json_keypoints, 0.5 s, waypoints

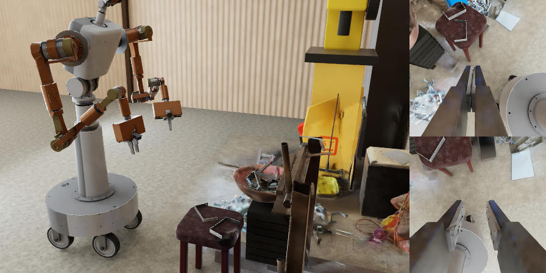R 466 -314 794, 21 -6 -98, -26 -96 0, 20. L 494 78 781, 32 -48 -82, -84 -55 -1, 0. Base. Head 0 60. Camera 1217 -1787 1456, -25 90 -34, 96 27 0
{"right": {"points": [440.7, -306.7, 911.3, 471.0, -294.1, 794.1, 460.3, -333.2, 794.2]}, "left": {"points": [455.4, 136.0, 878.5, 485.6, 72.8, 780.5, 502.3, 83.8, 780.7]}, "base": [0.0, 0.0, 0.000], "head": [0.000, 1.046]}

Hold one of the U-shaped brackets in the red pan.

{"right": {"points": [440.2, -307.8, 911.7, 470.5, -295.2, 794.5, 459.7, -334.1, 794.5]}, "left": {"points": [456.4, 135.4, 878.6, 486.7, 72.8, 780.3, 503.4, 83.8, 780.5]}, "base": [24.2, 4.3, 0.013], "head": [0.000, 1.045]}
